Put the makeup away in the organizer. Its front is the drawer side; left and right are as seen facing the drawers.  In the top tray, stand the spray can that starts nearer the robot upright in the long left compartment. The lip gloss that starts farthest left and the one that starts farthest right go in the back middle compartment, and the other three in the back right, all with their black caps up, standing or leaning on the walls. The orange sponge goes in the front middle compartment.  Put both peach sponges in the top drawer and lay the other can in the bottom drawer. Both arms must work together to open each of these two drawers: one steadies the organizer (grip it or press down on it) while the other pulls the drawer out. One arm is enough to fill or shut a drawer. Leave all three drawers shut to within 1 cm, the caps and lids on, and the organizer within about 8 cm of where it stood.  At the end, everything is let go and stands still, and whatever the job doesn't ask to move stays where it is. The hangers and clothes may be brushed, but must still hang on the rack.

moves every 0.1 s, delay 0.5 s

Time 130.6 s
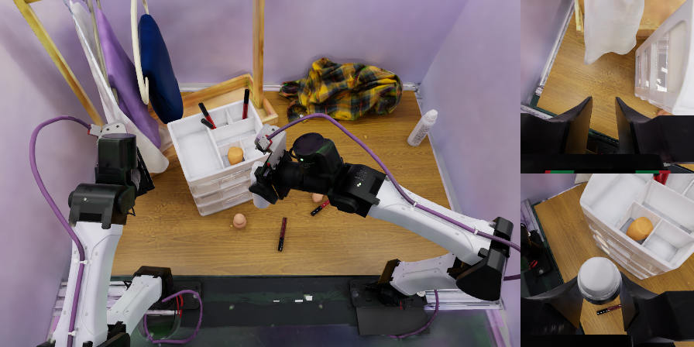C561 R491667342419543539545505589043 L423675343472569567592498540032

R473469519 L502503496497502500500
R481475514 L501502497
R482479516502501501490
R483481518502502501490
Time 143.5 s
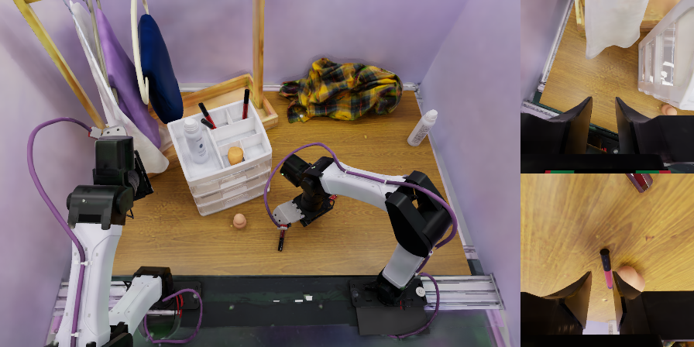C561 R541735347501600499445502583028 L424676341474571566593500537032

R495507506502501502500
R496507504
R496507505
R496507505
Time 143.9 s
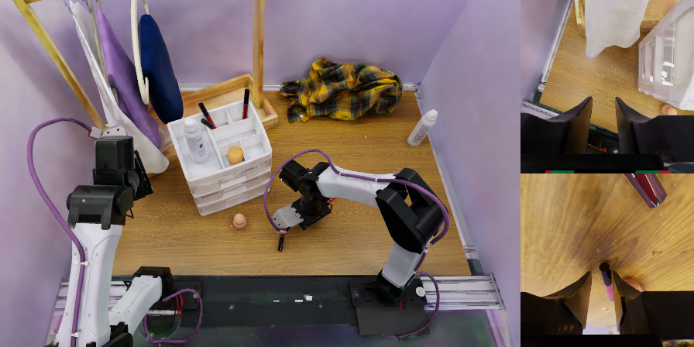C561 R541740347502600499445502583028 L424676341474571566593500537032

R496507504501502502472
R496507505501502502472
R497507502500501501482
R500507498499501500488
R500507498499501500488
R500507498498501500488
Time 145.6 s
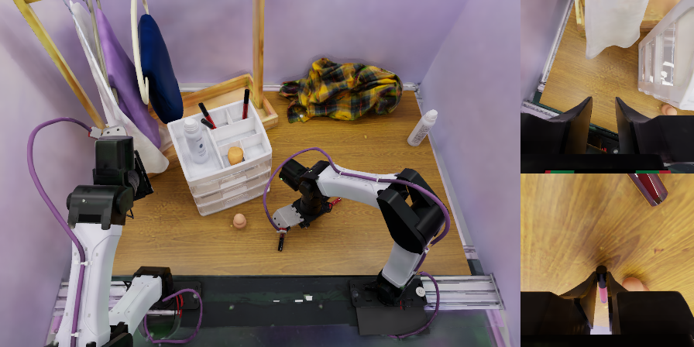C561 R539734347499600498447501585012 L424676341474571566593500537032

R472430516500523525490
R470427519500523526490
R470427520500523527490
R469429521499523527490
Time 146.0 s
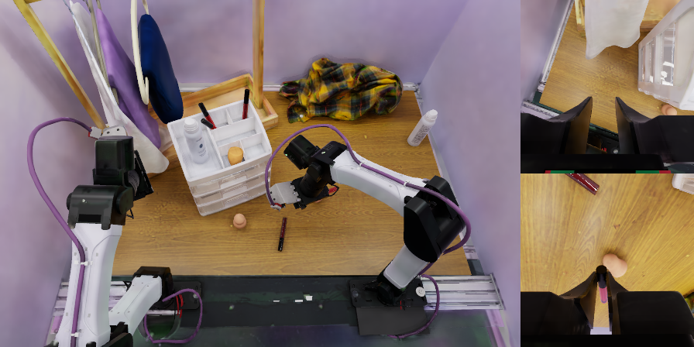C561 R533717353479598503463489592012 L424676341474571566593500537032

R469432521498523526490
R468435523498523526490
R468436524498522526490
R468435525498522527490
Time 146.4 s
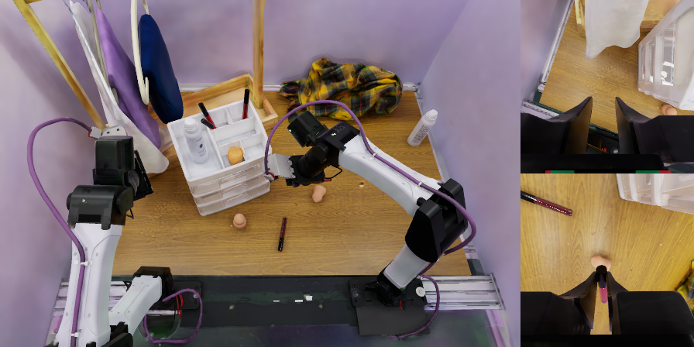C561 R525700359461592511485482597012 L424676341474571566593500537032

R467431528500522528490
R465429531501522529490
R465428532503522530490
R464429533503521531490
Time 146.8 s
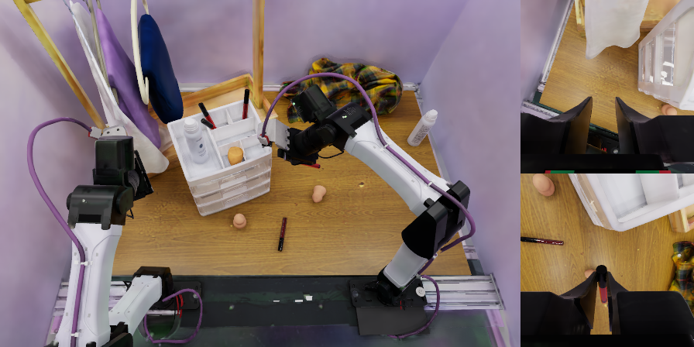C561 R516684366447582520508482598012 L424676341474571566593500537032

R464429534504520531490
R464430535505519530490
R464432535506518529490
R468440528507515525490
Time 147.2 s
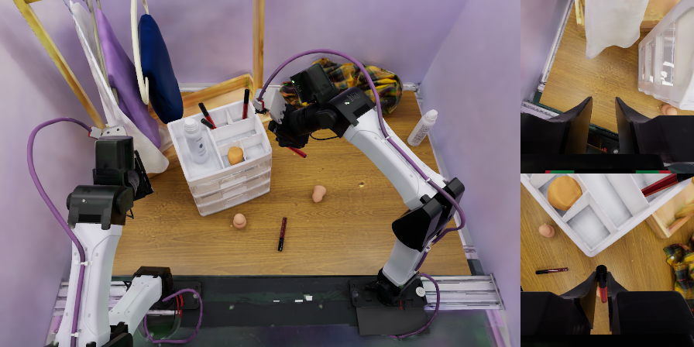C561 R508670373437571530530487594012 L424676341474571566593500537032

R473447522507512522490
R483455514507508517490
R491459509507506514490
R496461506507504512490
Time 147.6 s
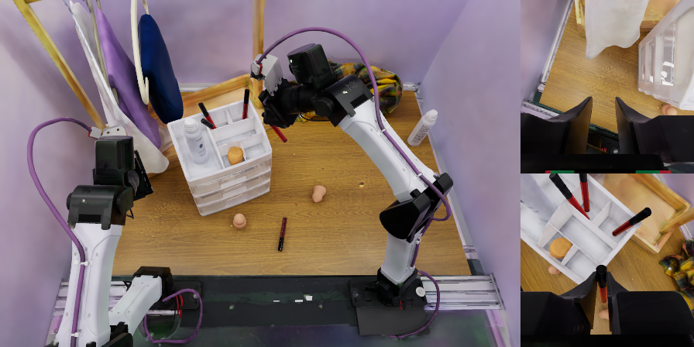C561 R498659383430557542548495587012 L424676341474571566593500537032

R497462505508503511490
R498463504508502510490
R498464504508502509490
R499466503507502508490
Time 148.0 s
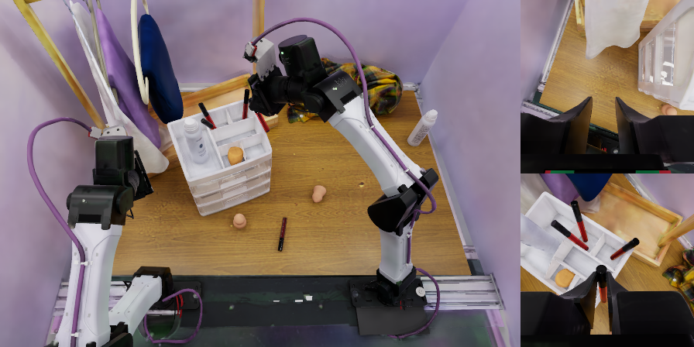C561 R492655387428550548555501583012 L424676341474571566593500537032

R500470501506501506490
R501480500504501504490
R501493499
R502502499
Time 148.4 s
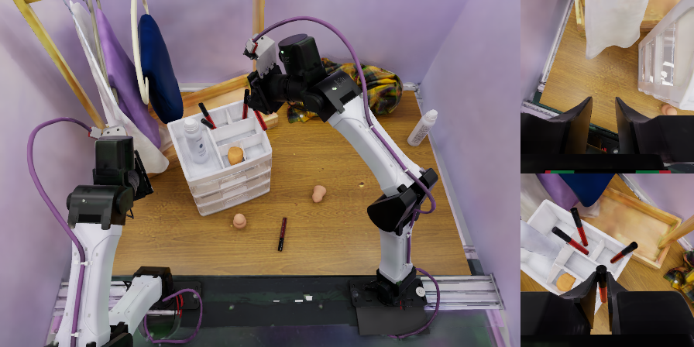C561 R491653388427547549557502582012 L424676341474571566593500537032

R502503498
R502503498
R502503498
R502503498
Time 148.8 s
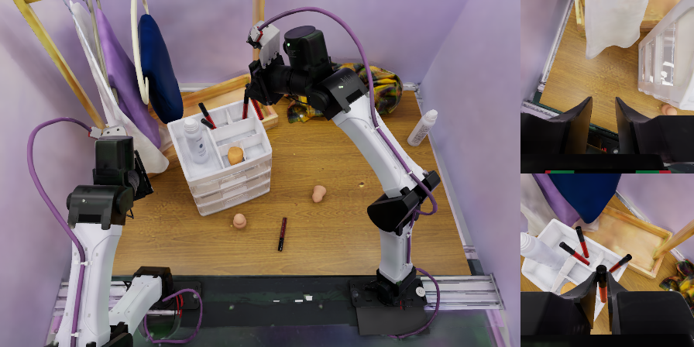C561 R491645389425539553557501582012 L424676341474571566593500537032

R502503498
R502503498
R501503498
R501502499
R501503499
R500502500
R500502500
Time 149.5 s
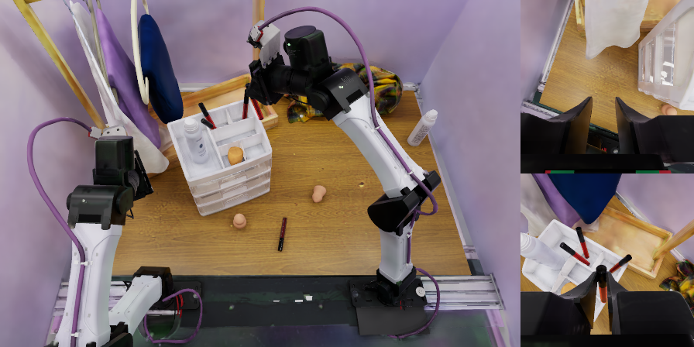C561 R491645388425540553558501582012 L424676341474571566593500537032

hold
hold
hold
hold
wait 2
